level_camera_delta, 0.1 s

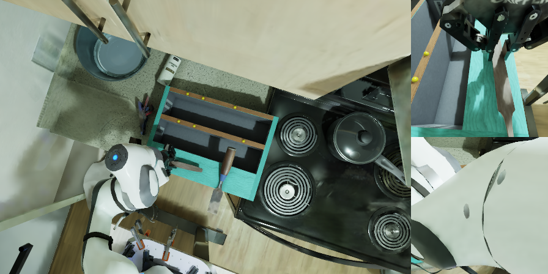R -120 1009 -48, 32 94 -9, -25 -1 -97, 22. Camera 1172, 0 100 5, 100 0 0

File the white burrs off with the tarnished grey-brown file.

R505514501501506497478
